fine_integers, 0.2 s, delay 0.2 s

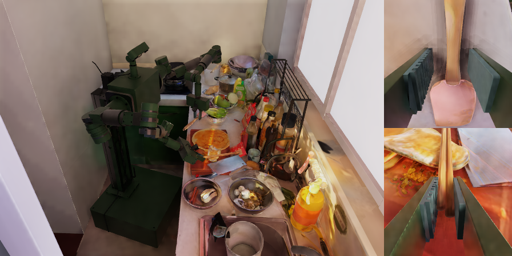R 434 -126 58, 60 47 -64, 63 -78 1, 14. L 256 319 17, 0 1 -100, -97 23 0, 34. Camera 787 -1241 1052, -28 77 -56, 94 34 0
43439,-12559,5766,-24744,-8769,-11604,1381,25642,31943,1684,-19483,24581,127,3393

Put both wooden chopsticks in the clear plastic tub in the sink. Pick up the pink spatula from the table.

43447,-12539,5781,-24734,-8779,-11613,231,25541,32020,1328,-19519,24611,217,0
